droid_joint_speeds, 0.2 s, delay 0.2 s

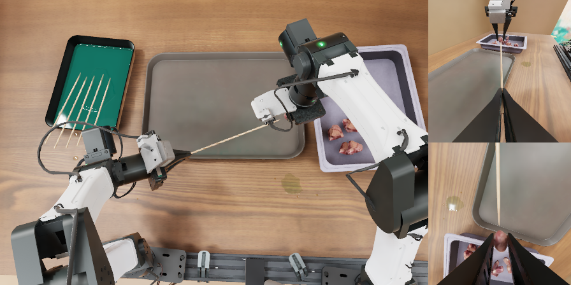R joints 27 119 103 -73 -6 -90, 354 -53 114, -4 10 -99, 89 45 1, 23. L joints 22 79 23 -18 69 73, 236 173 104, 43 -84 -33, -89 -45 1, 3. Camera 32 53 880, 29 7 -95, 11 -99 -4

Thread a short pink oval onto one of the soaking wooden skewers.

[0.01, 0.00, 0.00, 0.00, 0.00, 0.01, 0.87, 0.00, 0.00, 0.00, 0.00, 0.00, 0.00, 1.00]
